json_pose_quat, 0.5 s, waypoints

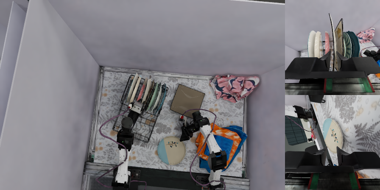R 296 -64 73, -43 73 -54, 46 -33 -82, 33. L 495 240 395, 92 -34 -21, -33 -94 8, 21. Camera 364 219 1533, 15 2 -99, 10 -100 0
{"right": {"position": [0.296, -0.064, 0.073], "rotation": [0.477, -0.813, -0.326, 0.071], "gripper": 0.033}, "left": {"position": [0.495, 0.240, 0.395], "rotation": [0.136, 0.772, -0.103, 0.612], "gripper": 0.021}}

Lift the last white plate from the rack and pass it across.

{"right": {"position": [0.313, -0.092, 0.082], "rotation": [0.440, -0.823, -0.352, 0.067]}, "left": {"position": [0.492, 0.241, 0.388], "rotation": [0.139, 0.780, -0.100, 0.602], "gripper": 0.020}}
